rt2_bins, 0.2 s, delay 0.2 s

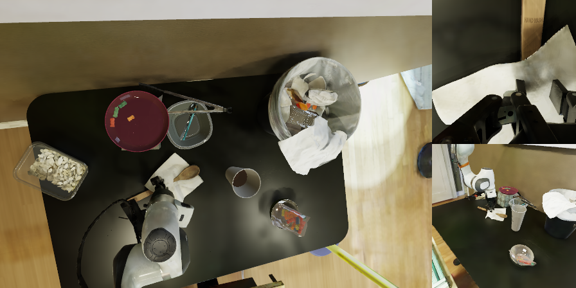R 574 146 27, 14 1 -99, 93 33 14, 31. Camera 761 100 821, -6 -20 -98, -7 -98 21

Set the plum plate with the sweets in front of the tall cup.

0 133 134 144 119 135 168 166
